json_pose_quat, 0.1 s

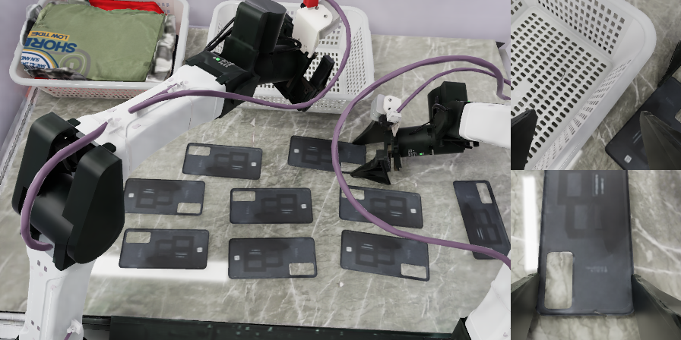R 394 -203 19, 14 89 -43, 99 -16 0, 76. L 484 -86 163, 52 -73 -44, -82 -57 -2, 85. Camera 9 12 702, 46 0 -89, 1 -100 0
{"right": {"position": [0.394, -0.203, 0.019], "rotation": [0.348, -0.644, -0.547, -0.406], "gripper": 0.076}, "left": {"position": [0.484, -0.086, 0.163], "rotation": [0.238, 0.751, -0.397, 0.472], "gripper": 0.085}}

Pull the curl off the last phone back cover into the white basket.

{"right": {"position": [0.395, -0.198, 0.039], "rotation": [0.354, -0.619, -0.570, -0.409], "gripper": 0.063}, "left": {"position": [0.445, -0.107, 0.181], "rotation": [0.282, 0.690, -0.462, 0.481], "gripper": 0.086}}
